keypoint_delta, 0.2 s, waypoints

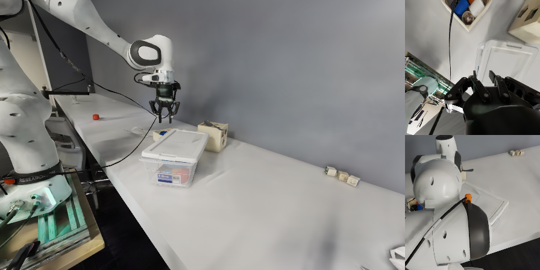R -168 178 714, 0 100 -4, 100 0 -1, 44. Camera 370, 1 32 95, 100 -5 0

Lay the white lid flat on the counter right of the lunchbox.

R499499474504499512494499501
